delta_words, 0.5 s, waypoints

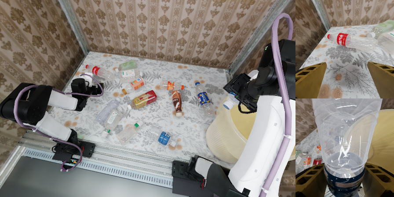R 320 392 265, 28 85 45, 68 15 -72, 61. L -350 677 546, -2 43 90, 99 10 -2, 94. Camera 751, 0 84 54, 100 0 0

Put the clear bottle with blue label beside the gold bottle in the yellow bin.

R right 56 down 18 near 14 ccw 3 tipleft 4 close 41 L right 0
